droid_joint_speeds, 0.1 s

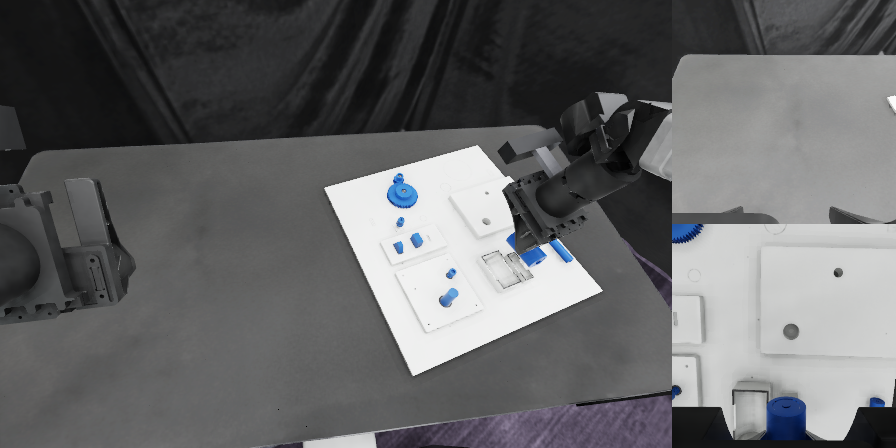R joints -14 113 88 -56 -7 -27, 360 -342 71, 19 7 -98, 23 -97 -2, 30. L joints 0 71 71 -43 1 1, 330 246 232, 73 -1 -68, -3 -100 -1, 74. Camera 157 40 536, 53 -13 -84, -17 -98 4

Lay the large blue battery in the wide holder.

[0.14, 0.05, -0.21, 0.25, 0.02, 0.13, 0.79, 0.00, 0.00, 0.00, 0.00, 0.00, 0.00, 0.00]
